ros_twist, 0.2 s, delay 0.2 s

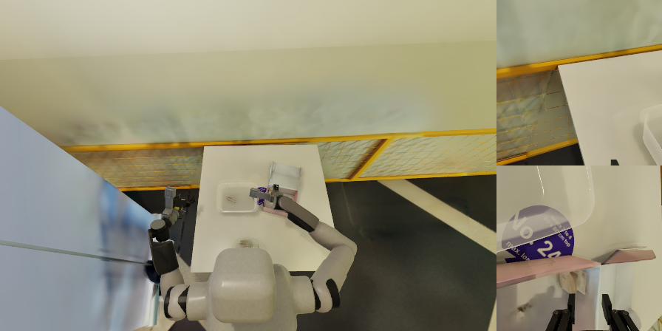R 496 -155 110, 59 0 -81, 78 -25 57, 31. L 465 324 153, 80 -22 -56, -25 -97 2, 70. Camera 39 -3 1227, 49 -1 -87, -5 -100 -1

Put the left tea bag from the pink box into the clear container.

right_twist: {linear: {x: 0.014, y: -0.005, z: -0.088}, angular: {x: 0.00, y: 0.00, z: 0.00}}
right_gripper: {position: 0.032}
left_twist: {linear: {x: 0.000, y: 0.000, z: 0.000}, angular: {x: 0.00, y: 0.00, z: 0.00}}
left_gripper: {position: 0.070}
